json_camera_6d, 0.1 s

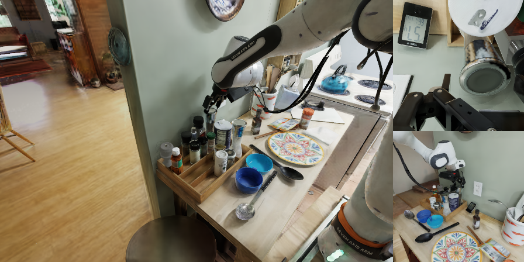R 73 -103 922, -25 63 73, -70 41 -59, 80. Camera 644, 0 -82 -57
{"arm": {"position": [0.073, -0.103, 0.922], "rotation": [0.669, 0.661, -0.339, -0.699, 0.407, -0.587], "gripper": 0.080}}

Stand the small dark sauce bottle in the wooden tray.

{"arm": {"position": [0.113, -0.124, 0.903], "rotation": [0.674, 0.649, -0.353, -0.700, 0.409, -0.585], "gripper": 0.056}}
